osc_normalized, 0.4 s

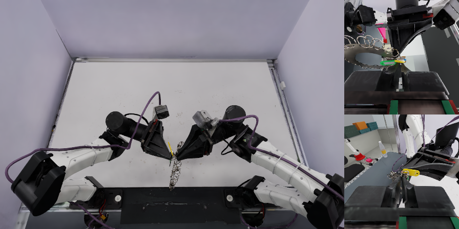R 77 -19 293, -42 91 0, 90 42 -11, 2. L 79 18 298, -39 -92 8, 1 8 100, 3. Camera -172 9 946, 52 0 -86, -1 -100 0

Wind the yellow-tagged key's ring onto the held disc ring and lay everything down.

[0.002, -0.002, 0.006, 0.005, -0.005, -0.002, 1.00, 0.000, -0.002, 0.004, -0.003, 0.001, 0.005, 1.00]
